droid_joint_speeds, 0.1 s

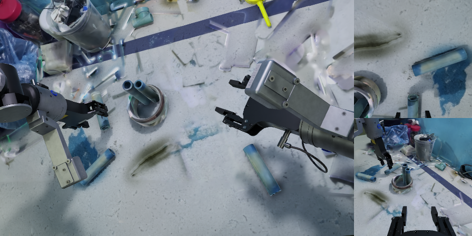R joints 71 97 -119 -122 54 -20 15, 320 -176 159, 54 76 -37, 82 -58 -1, 43. L joints -93 41 121 -106 17 -5 -61, 379 150 59, 14 3 -99, -25 97 -1, 45. Camera 126 -244 685, 31 28 -91, -10 -94 -33

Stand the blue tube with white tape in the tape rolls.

[0.00, 0.00, 0.00, 0.00, 0.00, 0.00, 0.00, 0.38, -0.04, -0.13, 0.19, 0.11, -0.02, 0.04, 0.18, 0.38]
